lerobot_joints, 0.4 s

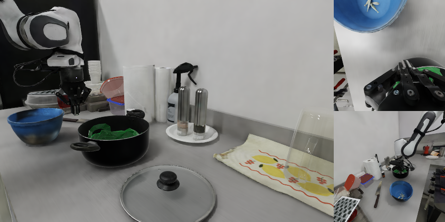R joints 23 20 -7 -130 1 148 107, 513 153 141, -1 0 -100, 100 -1 -1, 5. Camera 239 -596 368, 68 68 -29, 71 -70 2
{"j1.pos": 23.3, "j2.pos": 19.9, "j3.pos": -6.8, "j4.pos": -129.6, "j5.pos": 0.8, "j6.pos": 147.8, "j7.pos": 107.2, "grip.pos": 5}

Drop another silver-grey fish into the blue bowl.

{"j1.pos": 28.8, "j2.pos": 16.5, "j3.pos": -4.0, "j4.pos": -134.3, "j5.pos": -1.2, "j6.pos": 149.6, "j7.pos": 111.5, "grip.pos": 0}
